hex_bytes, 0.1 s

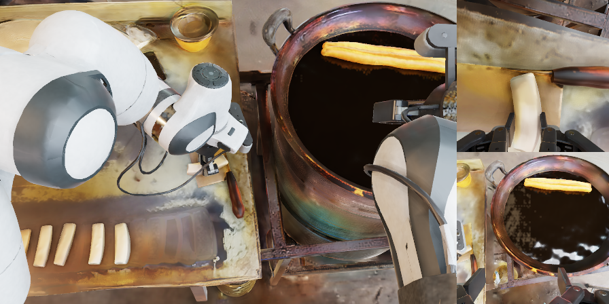R 279 525 337, 3 87 49, 100 0 -6, 90. L -61 945 461, -8 100 -4, 29 -1 -96, 33. Camera 970, 0 88 47, 100 0 0

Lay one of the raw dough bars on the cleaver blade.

800800800800800800000800800800802805809A2E
